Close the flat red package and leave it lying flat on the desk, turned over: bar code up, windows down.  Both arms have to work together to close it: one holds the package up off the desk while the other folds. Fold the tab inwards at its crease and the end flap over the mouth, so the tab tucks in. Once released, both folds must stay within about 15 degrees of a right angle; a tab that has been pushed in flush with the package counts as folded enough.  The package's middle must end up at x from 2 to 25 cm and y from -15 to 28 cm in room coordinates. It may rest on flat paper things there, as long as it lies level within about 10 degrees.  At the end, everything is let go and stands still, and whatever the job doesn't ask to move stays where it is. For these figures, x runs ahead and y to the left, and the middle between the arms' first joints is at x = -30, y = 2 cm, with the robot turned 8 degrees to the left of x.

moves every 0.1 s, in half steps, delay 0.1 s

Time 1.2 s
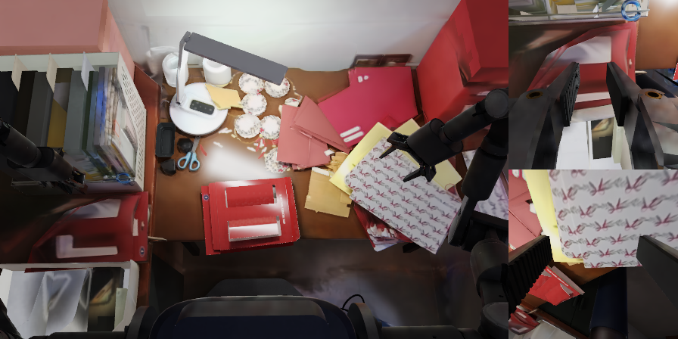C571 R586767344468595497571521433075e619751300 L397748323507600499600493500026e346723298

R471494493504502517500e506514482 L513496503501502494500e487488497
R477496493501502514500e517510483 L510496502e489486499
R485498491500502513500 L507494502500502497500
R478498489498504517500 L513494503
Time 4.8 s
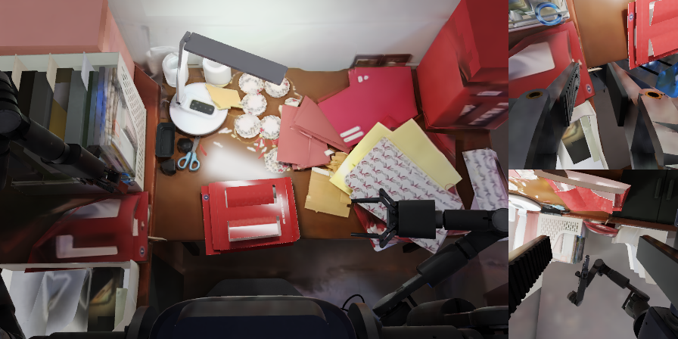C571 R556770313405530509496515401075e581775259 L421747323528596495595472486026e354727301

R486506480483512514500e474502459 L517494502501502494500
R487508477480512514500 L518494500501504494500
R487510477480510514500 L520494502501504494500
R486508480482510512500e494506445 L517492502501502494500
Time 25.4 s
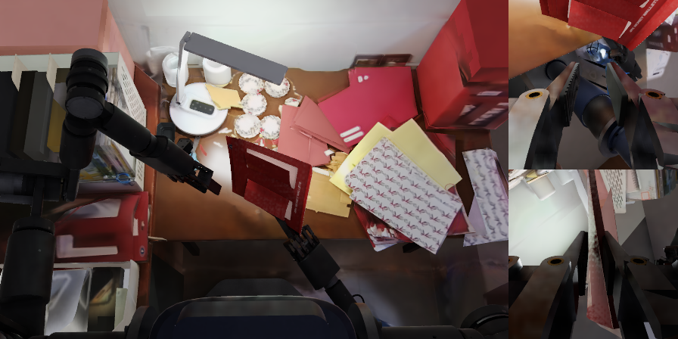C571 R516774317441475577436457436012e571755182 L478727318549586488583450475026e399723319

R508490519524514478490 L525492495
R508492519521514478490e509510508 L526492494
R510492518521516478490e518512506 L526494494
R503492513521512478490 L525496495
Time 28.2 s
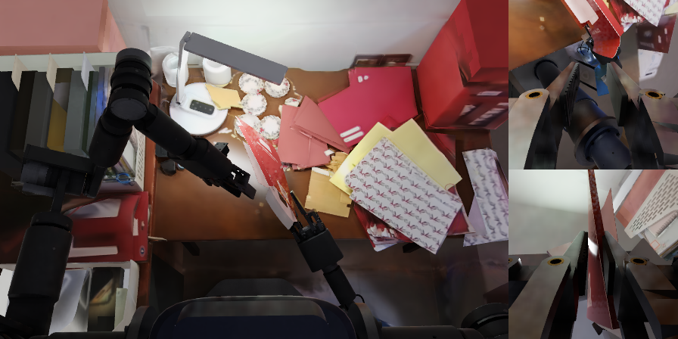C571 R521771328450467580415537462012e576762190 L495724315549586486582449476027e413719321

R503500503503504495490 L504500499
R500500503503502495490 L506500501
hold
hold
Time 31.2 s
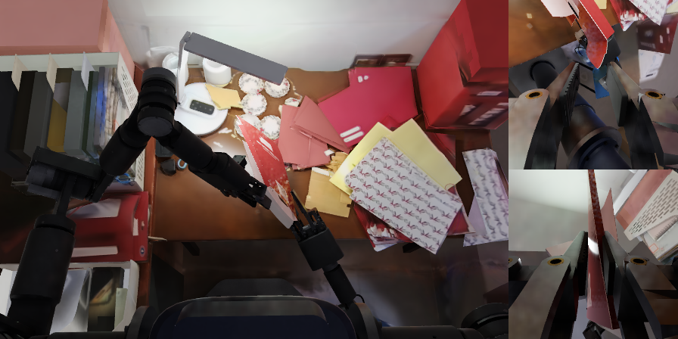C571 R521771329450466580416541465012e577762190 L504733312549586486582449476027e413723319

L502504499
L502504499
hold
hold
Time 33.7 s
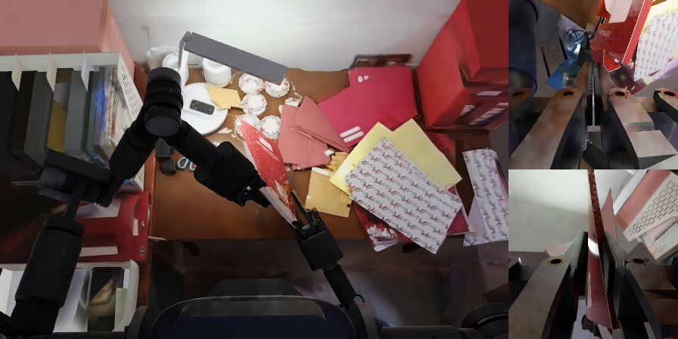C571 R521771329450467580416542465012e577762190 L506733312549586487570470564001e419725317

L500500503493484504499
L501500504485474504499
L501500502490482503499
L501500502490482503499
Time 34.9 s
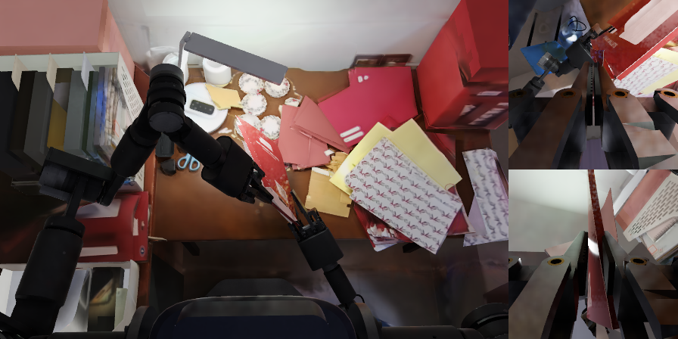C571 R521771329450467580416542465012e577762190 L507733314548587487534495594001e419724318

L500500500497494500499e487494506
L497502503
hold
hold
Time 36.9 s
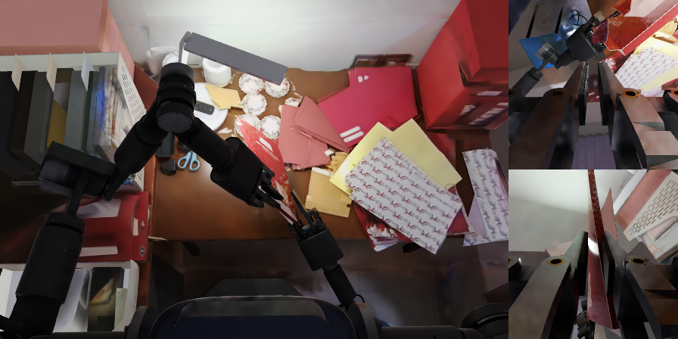C571 R521771329450467580416542465012e577762190 L512730312549586486531497595009e421720319

L495500488516528497500
L491504489515528496500
L488506492516528495500
L485508494515524496500
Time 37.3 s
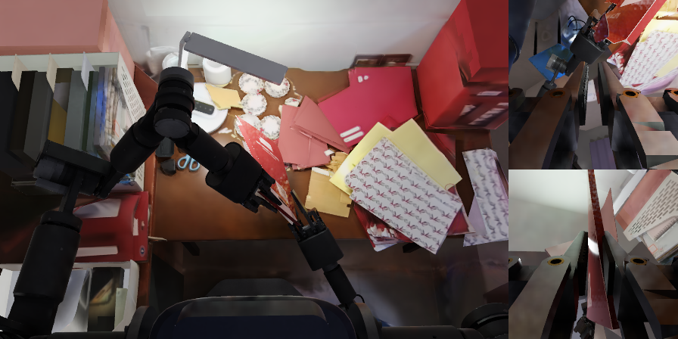C571 R521771329450467580416542465012e577762190 L511729310549586486551484584009e419718320

L486508496513522497500e474496506
L487506497510518497500e477494506
L487506500510514500500
L489506499509514498500
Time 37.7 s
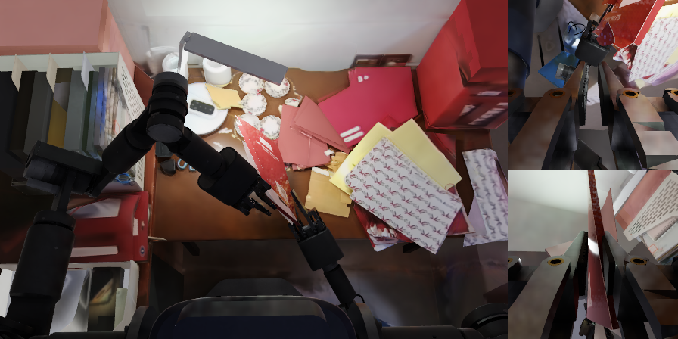C571 R521771329450467580416542465012e577762190 L508731308549586487565474571009e414719321

L490504498509516498500
L492504499507512499500
L493504501506510498500
L494504499506512498500
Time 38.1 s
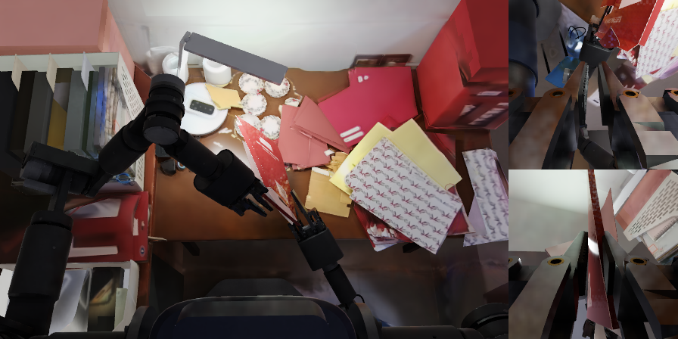C571 R521771329450467580416542465012e577762190 L506732308549586487571470564009e412719321

L494504499506510498500
L494504499506508498500
L494504499504508499500
L494502499504508499500
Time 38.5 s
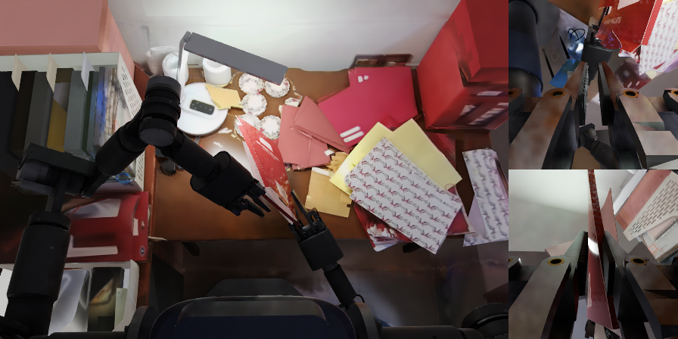C571 R521771329450467580416542465012e577762190 L505733308549586487576465556009e410720321

L496502501503506500500
L496502501503506500500
L496502498504506499500
L496502501504506499500
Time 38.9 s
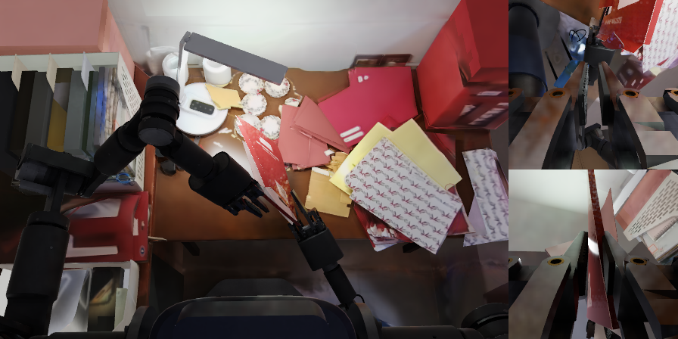C571 R521771329450467580416542465012e577762190 L504733308549586487578464551009e409720321

L496502501504506499500
L496502501503506497500
L496502498503508497500
L494504499503506500500
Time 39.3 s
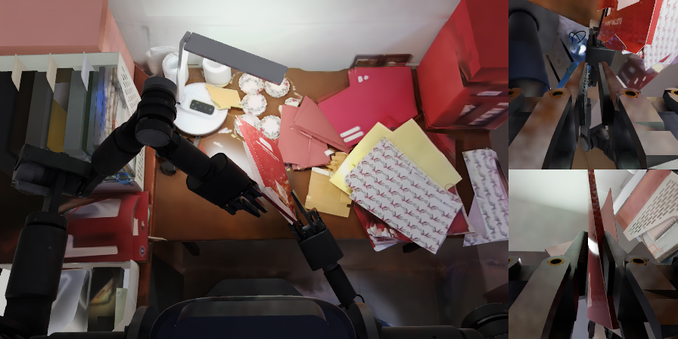C571 R521771329450467580416542465012e577762190 L503734308549586487580461546009e408720321

L496502501503506500500
L497502500504506499500
hold
hold
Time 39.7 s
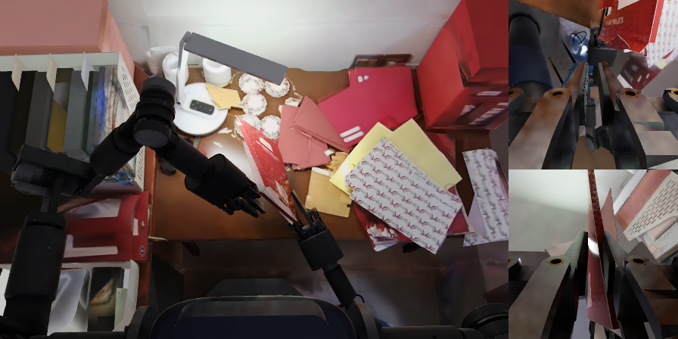C571 R521771329450467580416542465012e577762190 L502734308549586487582460541009e407720321

hold
hold
L500504513504506499491
L499508524510510500491
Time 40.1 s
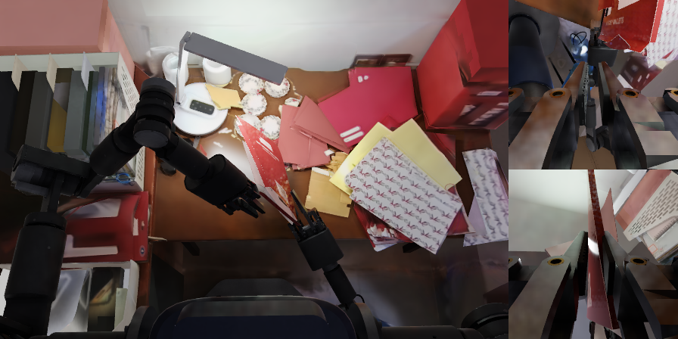C571 R521771329450467580416542465012e577762190 L502734308549586487582459540006e407720321

L498506520508506501500
L506498511
L514494507
L514492507
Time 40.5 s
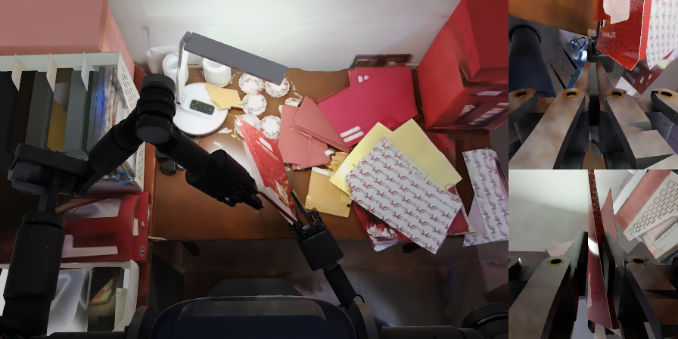C571 R521771329450467580416542465012e577762190 L502735312548587489584458535000e406719321

L515492506
L514494504
L512494505
L511494507
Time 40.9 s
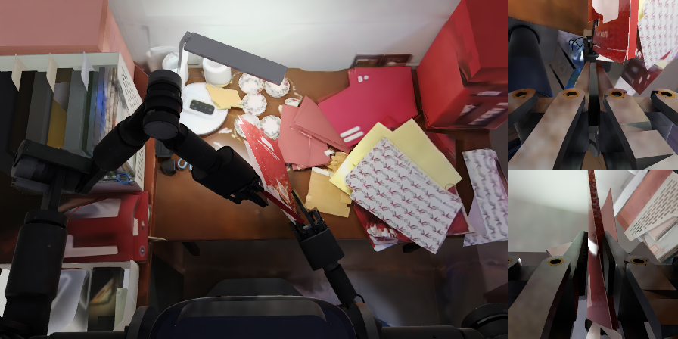C571 R522771329450467580416541465012e577762190 L505734313548587489584458535000e409718322

L509494505
L504498507
L500500510
L499502508
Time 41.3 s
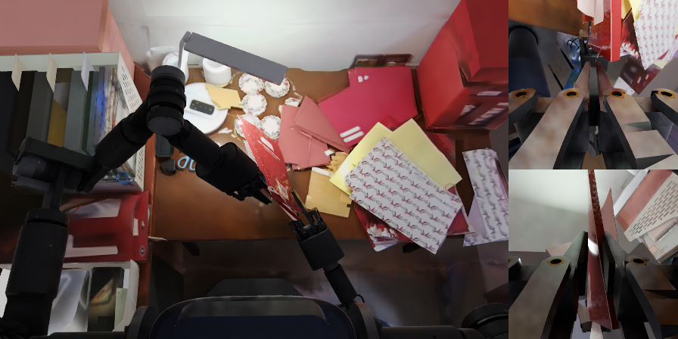C571 R522771329450467580416542465012e577762190 L507733315548587489584458535000e410716322

L498504507
L498504507
L497502505
hold
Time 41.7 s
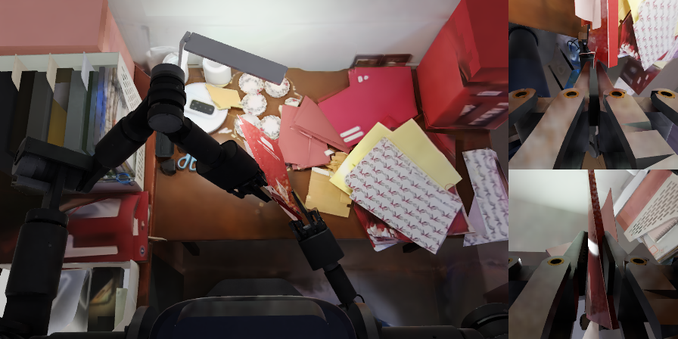C571 R522771329450467580416542465012e577762190 L507733316548587489584458534000e410716322

hold
L502496493
L505494483
L499486486
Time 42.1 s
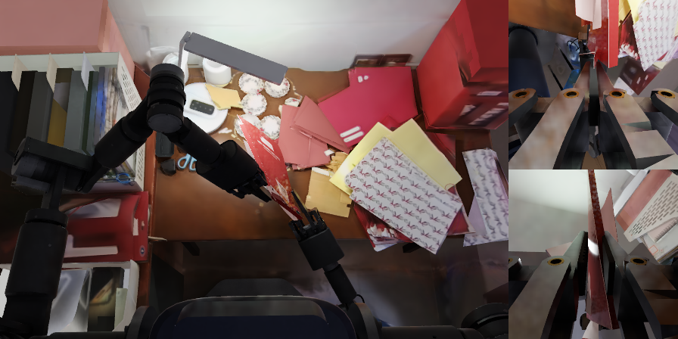C571 R522771329450467580416542465012e577762190 L507733315549587489584458535000e409716322

L491478495
L487474500
L487474500
L490480500
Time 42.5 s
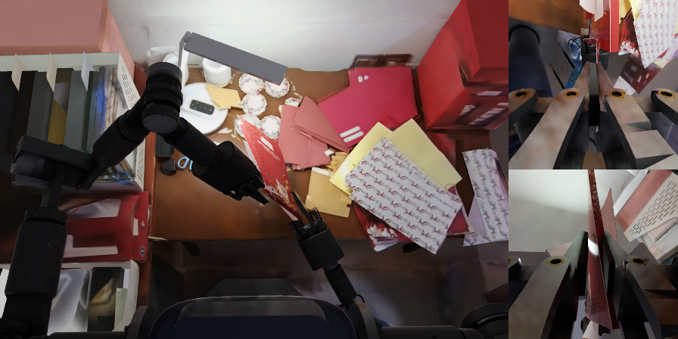C571 R522771329450467580416542465012e577762190 L505729314548587489584458535000e410714323

L490480500
L487476503
L485474504
L487476503
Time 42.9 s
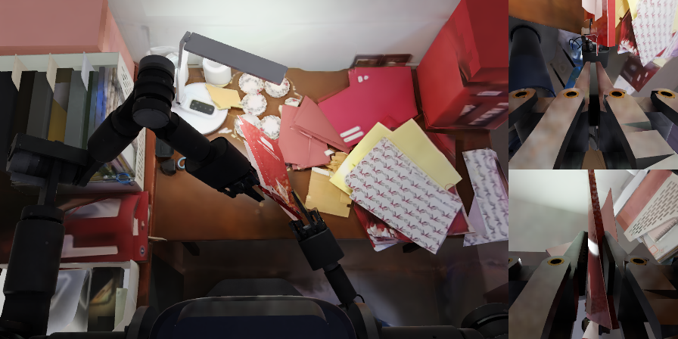C571 R522771329450467580416542465012e577762190 L502725314548587489584458534000e409711324

L493484504
L497494503
hold
hold
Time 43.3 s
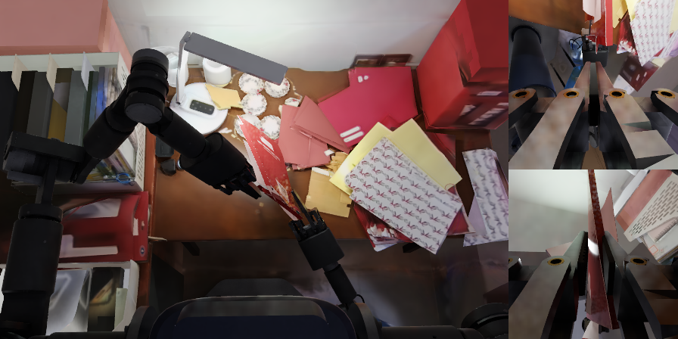C571 R522771329450467580416542465012e576762190 L501722314548587489584458535000e408709325

hold
R502502496500502497490 L490496500
R504504492501504492490 L477492501
R504506492501504489490 L474490503
R504506492502504490490 L474490503
R504504492502504490490e514496489 L474490503
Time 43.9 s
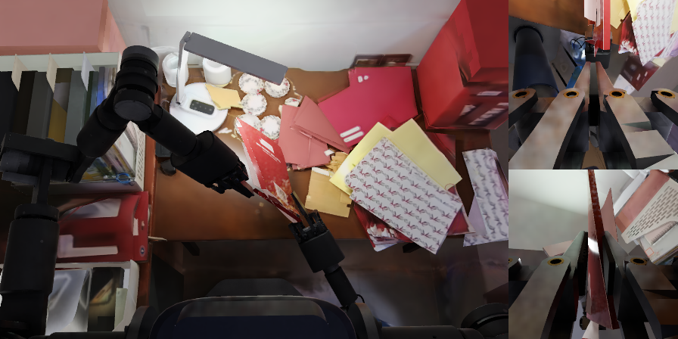C571 R522771328450469581418547467012e576761188 L496721315548587489584458535000e406709325

R504506492501502489490e518496488 L473492504
R501504492501500492490 L480494504
R505504493501502494490 L480498501
R505504493501504492490 L474500500
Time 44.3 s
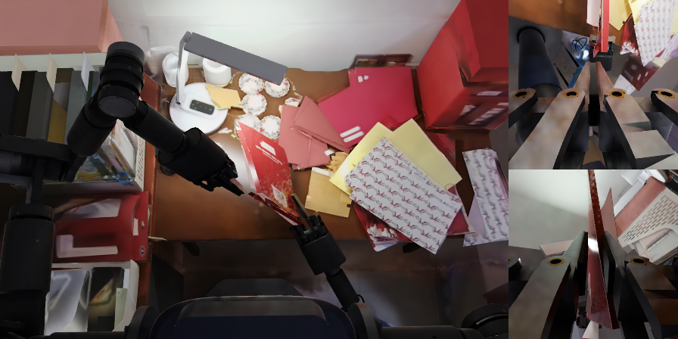C571 R522772326450471581420552470012e578760186 L491719315548587489584458535000e402709325

R504506492501504489490 L471500503
R505506491501504489490e511494488 L471500503
R505506491501504489490e514494489 L473502502
R502504490502502490490 L473502502
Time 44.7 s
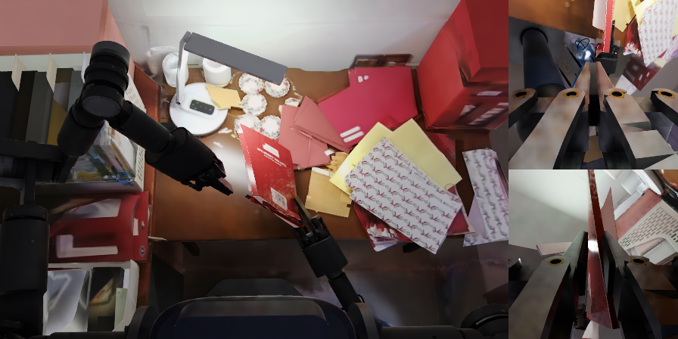C571 R523773325450474583424560473012e578758184 L486719315548587489584458535000e398709324

R502504493502502493490 L480500501
R502504493501502492490 L480502501
R504504492501504492490 L474506500
R505506493501504492490 L472506500
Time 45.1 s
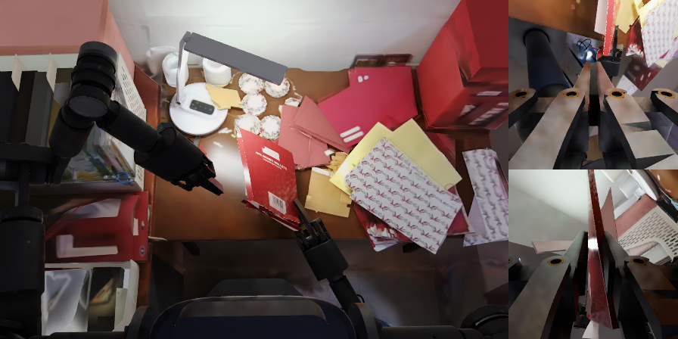C571 R524774323450476583428565475012e579757182 L481719315548587489584458535000e394711324

R505506493501504489490e510494490 L472506500
R504504492501504489490e511494488 L472508500
R501504489501502492490 L472508500
R502504493502502493490 L480504501
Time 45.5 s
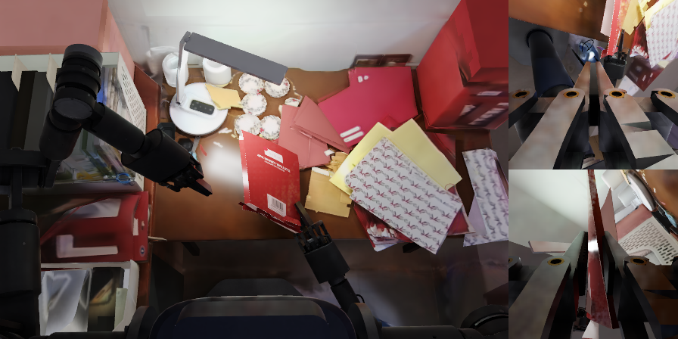C571 R525775322451480585432570478012e579755179 L475721315548587489584458535000e390713322

R503506495501502492490 L480504501e495514494
R504506492500504490490 L474506500e491516492
R504504489502504490490 L473508499
R504506492502504490490e502492490 L472508500
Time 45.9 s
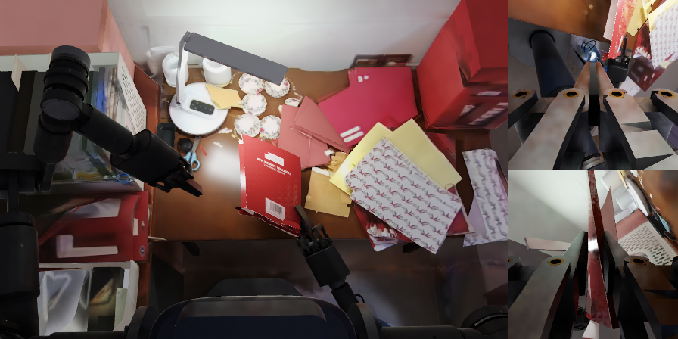C571 R525776320451482585436574479012e579753177 L471721315548587489584458535000e388715321

R505508493501504489490e505492491 L472506500
R502504490501502492490 L473506499
R502504493501502494490 L480506501
R503510487503506485490 L491504502
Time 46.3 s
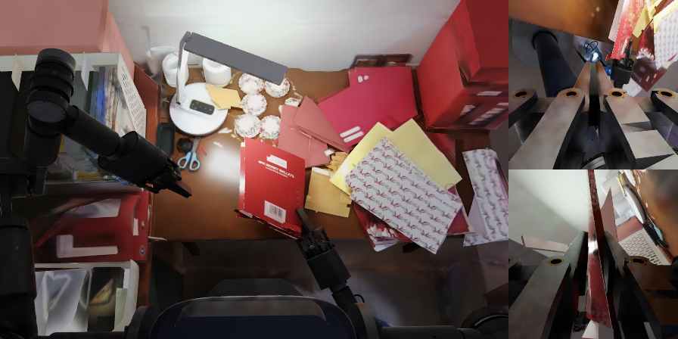C571 R526777319452484586442579482012e578752175 L465723315548587489584458535000e383717319

R505516481503510475490
R506514482500510482490
R503512482502508483490e488476482
R502518480502510477490e488474482
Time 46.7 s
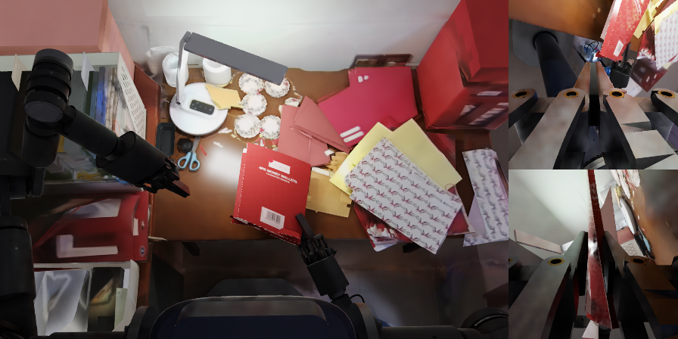C571 R527780316455489589454588487012e573746171 L464723315548587489584458535000e382718319

R499514480502508480490 Le511504501
R499516480502510483490 Le513506500
R499518477502512480490
R501520479500512482490e483476488
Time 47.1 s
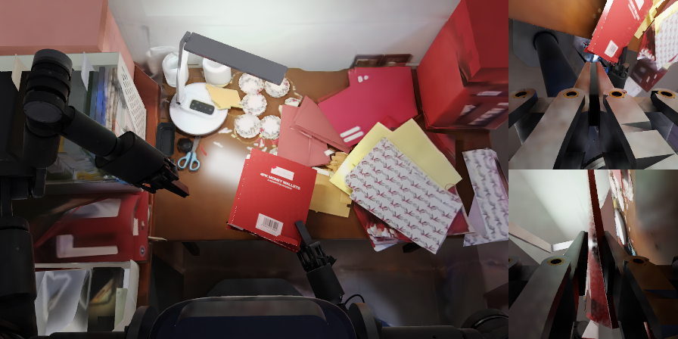C571 R527783311460494592468595493012e568741169 L463723315548587489584458535000e383718319

R499520480503510482490e494482489
R492518478503508482490
R498520478502512480490
R499522480502512483490e482482497
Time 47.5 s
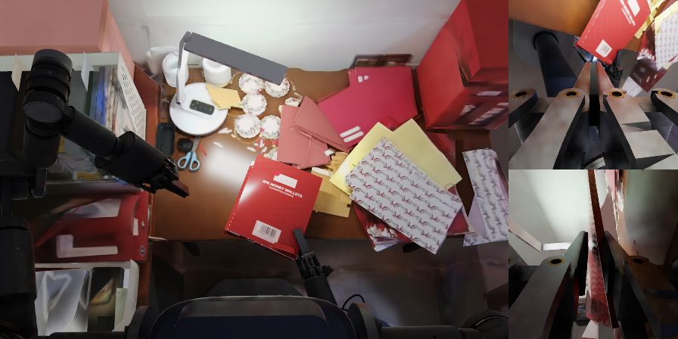C571 R526787307467496594483599498012e563736167 L463723315548587489584458535000e383718319

R499524483500510484490e496492498
R492520484501506486490
R496520485501506489490
R499512493499504493490
